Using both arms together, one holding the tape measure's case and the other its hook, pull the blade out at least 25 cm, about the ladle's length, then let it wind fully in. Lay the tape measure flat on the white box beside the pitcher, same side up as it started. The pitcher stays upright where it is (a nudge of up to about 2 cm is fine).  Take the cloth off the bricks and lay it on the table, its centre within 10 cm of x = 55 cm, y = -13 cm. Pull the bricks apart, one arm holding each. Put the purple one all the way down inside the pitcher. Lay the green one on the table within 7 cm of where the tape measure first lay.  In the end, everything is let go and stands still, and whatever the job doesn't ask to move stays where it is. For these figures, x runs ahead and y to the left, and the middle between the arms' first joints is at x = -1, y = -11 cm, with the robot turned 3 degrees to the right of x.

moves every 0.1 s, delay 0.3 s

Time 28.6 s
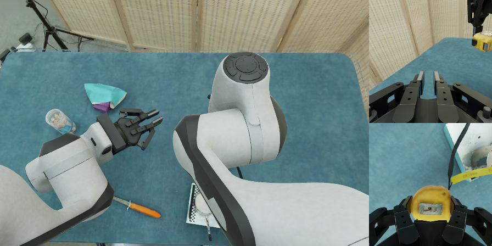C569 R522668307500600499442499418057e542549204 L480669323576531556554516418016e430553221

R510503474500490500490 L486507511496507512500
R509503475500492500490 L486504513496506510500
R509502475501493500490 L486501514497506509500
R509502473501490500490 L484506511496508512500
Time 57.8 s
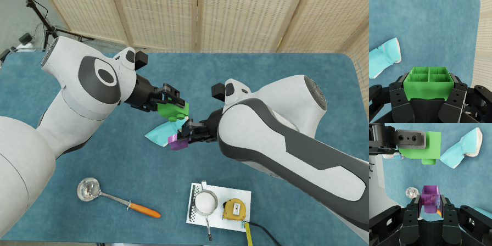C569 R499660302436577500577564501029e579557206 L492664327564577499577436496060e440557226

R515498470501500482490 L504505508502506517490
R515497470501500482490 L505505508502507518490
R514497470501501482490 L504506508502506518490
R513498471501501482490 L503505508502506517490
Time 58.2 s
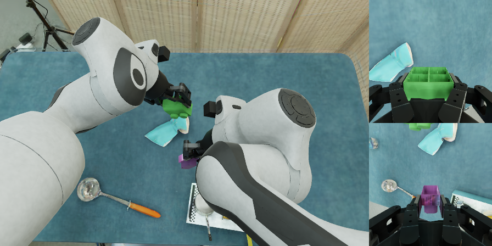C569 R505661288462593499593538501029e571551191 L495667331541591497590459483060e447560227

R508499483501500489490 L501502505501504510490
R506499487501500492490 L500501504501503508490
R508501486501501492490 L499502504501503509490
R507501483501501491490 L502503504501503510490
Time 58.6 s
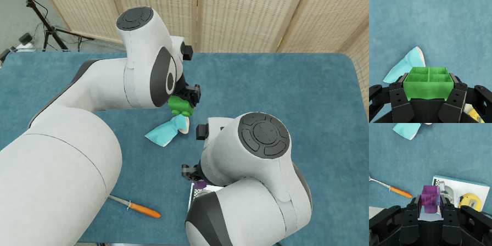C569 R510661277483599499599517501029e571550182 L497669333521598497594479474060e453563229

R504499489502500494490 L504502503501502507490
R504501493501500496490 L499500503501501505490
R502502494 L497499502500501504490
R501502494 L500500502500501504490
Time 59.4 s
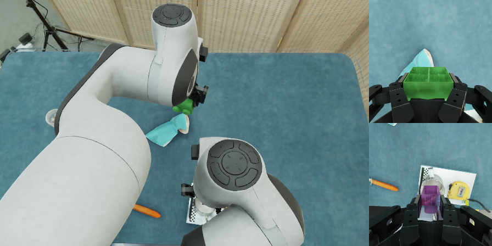C569 R513664268498600499600502500029e571551177 L499671336504600499594496467060e459567230

hold
L498499501
R500498501 L498499500
R500498501
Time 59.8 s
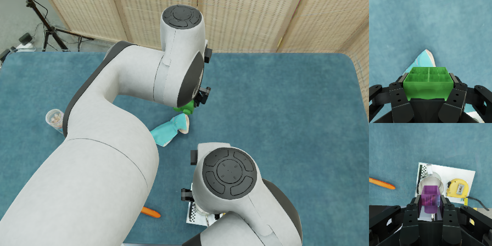C569 R513665266500600499600500501029e571551176 L499671336500600500594500466060e460568230

hold
hold
hold
R500506500
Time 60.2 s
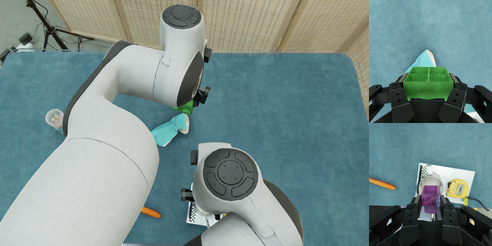C569 R513664266500600499600500500029e571551175 L499671336500600500594500466060e460568230

R501511500
R501521500
R500524502
R500516502
R499512501
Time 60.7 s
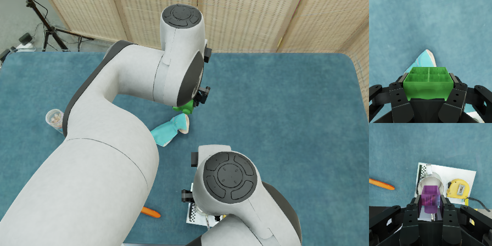C569 R514669266500600500600500500029e570550177 L499671336500600500594500466060e460568230

R499511501
R499515500
R499513501
R499506501
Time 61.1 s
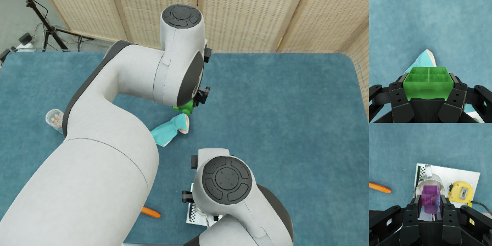C569 R514675266500600500600500500029e566549181 L498671336500600500594500466060e460568230

R500505501
R499506500
R499509500
R499509501
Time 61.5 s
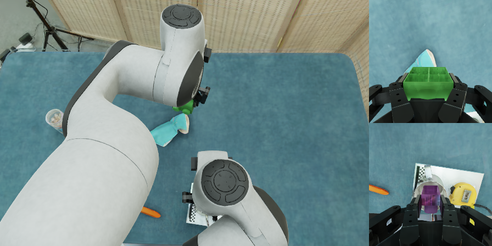C569 R514678266500600500600500500029e563548183 L498671336500600500594500466060e460568230

R499507501
R499503501
hold
hold
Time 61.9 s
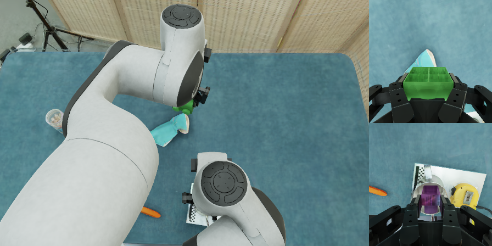C569 R514682266500600500600500500029e561548185 L498671336500600500594500466060e460568230

hold
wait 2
R500500500500500500514
R500500500500500500508
R500498500500500500508
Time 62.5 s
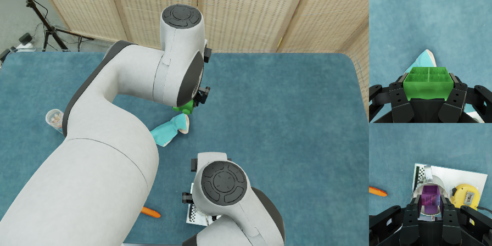C569 R514682266500600500600500500029e561548186 L498671336500600500594500466060e460568230

R500496500
R500483500
R500471499
R501463499
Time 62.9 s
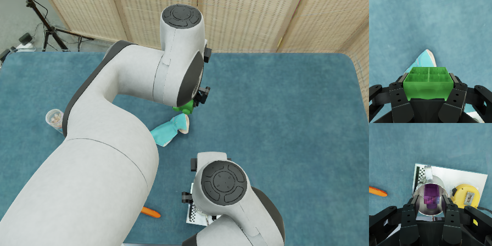C569 R514681266499600500600501500037e563548184 L498671336500600500594500466060e460568230

R503465499
R502481499
R501495499
R501503499
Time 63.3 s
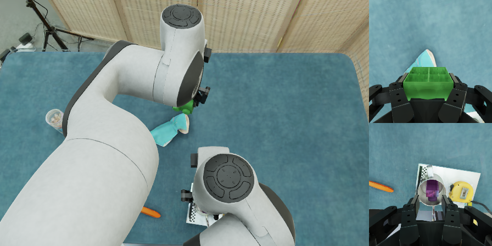C569 R513668266499600500600501501037e568550178 L498671336500600500594500466060e460568230

hold
hold
hold
hold
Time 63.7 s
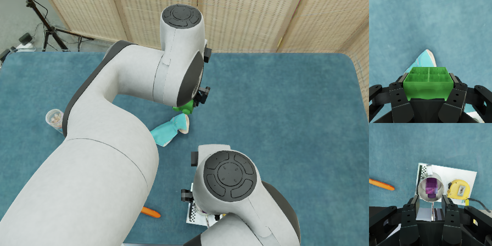C569 R513667266499600499600501501037e570550176 L498671336500600500594500466060e460568230

R513496499500503499500 L514502497500503500490
R525493498500506499500 L527504494500505500490
R532490498501507500512 L537506492500506500490
R530491497501507500512 L534507494500506501490
R529493497500506500508 L531505495499506500490
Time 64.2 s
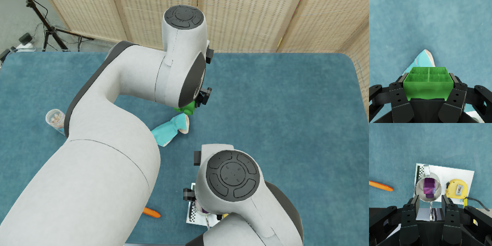C569 R517666266500600499600500497037e571551174 L502671335500600500593500464060e461568230

R530492498499506500508 L532504494499506500490
R531491498500507500508 L534505493499506500490
R532491498500507500505 L535507493500506500490
R521495498500504500500 L523505496500504500490
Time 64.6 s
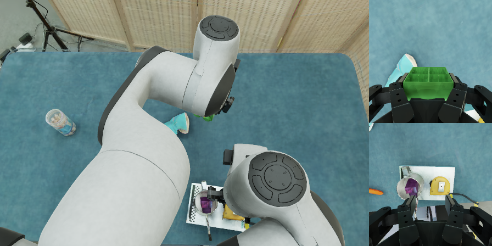C569 R531662265500600500599500485052e575555163 L518674331500600500589500454060e467573230

R521495498500504500509 L522504496500504500490
R524493499500506500509 L527504495499505500490
R534490499500507500505 L537505492499506500490
R523493499500504500500 L525506495499504500490
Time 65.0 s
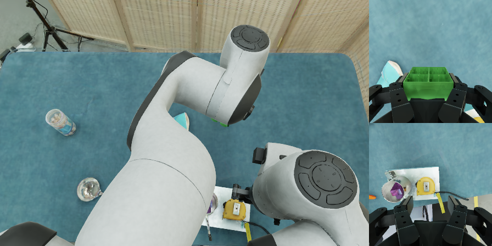C569 R541659264500600500597500477060e576558155 L529676328499600501585501448060e471577230

R520495498500504500508 L522505497500504500490
R524494498499506500508 L526505496499505499490
R535490498500508500505 L537508492499506500490
R523492499500504500500e503506492 L524508495499504500490
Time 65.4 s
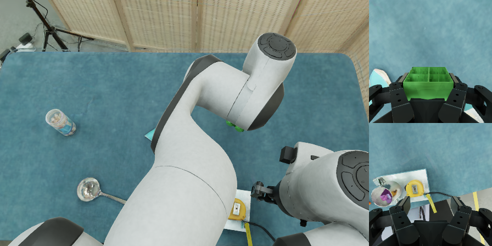C569 R551656264500600500595500469067e576560150 L540677325499600501582501442060e475581230

R519495499500503500508e504505495 L520510497500504500490
R522494499499506501508 L523513496499506499490
R532490499500507501505 L533519493499507500490e509526511
R519494499500503500500 L520514497499504500490
